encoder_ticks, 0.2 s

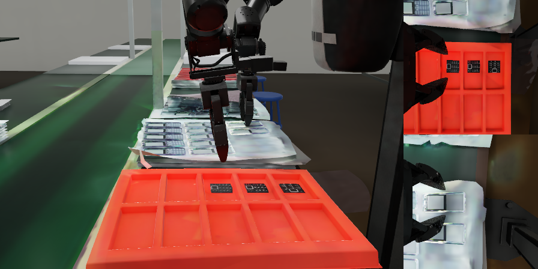R joints -79 -66 116 -124 45 -25 59, 248 -235 40, 0 0 -100, -9 100 0, 67. L joints -120 37 -157 -101 -12 -31 -34, 351 248 97, -15 -1 -99, -6 100 -1, 61. Camera 393 1088 397, 0 -96 -29, -100 -1 1
1144,1295,3369,636,2557,1769,2725,67,678,2467,264,899,1911,1690,1666,61

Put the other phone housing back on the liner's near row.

1130,1283,3364,619,2540,1761,2741,68,678,2467,264,899,1911,1690,1666,62
